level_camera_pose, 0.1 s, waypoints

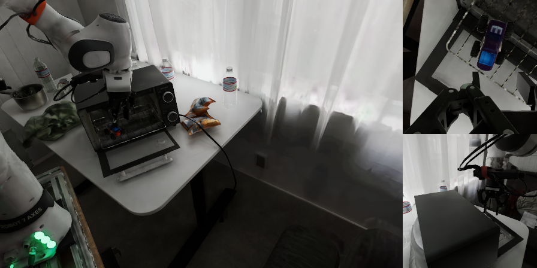R -315 491 695, -23 97 4, 46 7 89, 49. Camera 653, -5 63 77, 100 7 0
R421623424477597504546507589049

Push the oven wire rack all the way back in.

R427622417482596523512479597050
